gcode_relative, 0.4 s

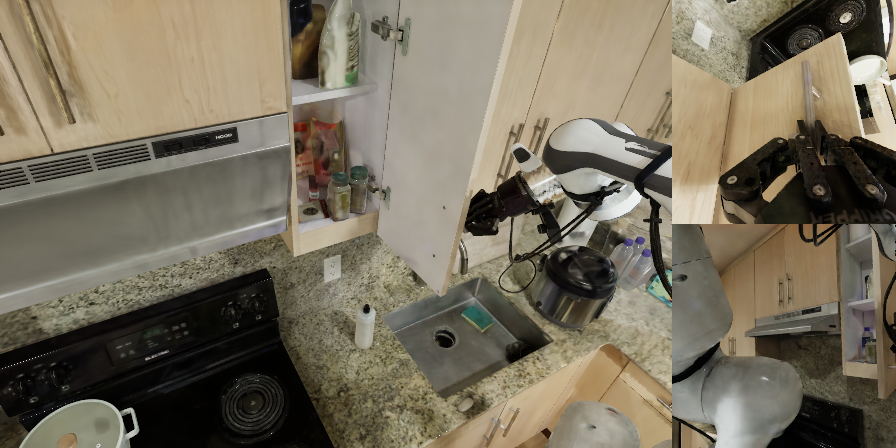R 478 -96 734, 36 65 -67, -88 48 0, 13. Camera -85 388 1282, 74 -28 -61, -34 -94 1

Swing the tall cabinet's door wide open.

G91 G1 X0.8 Y-2.8 Z0.6 A0.2 B-0.1 C0.3 S28.0
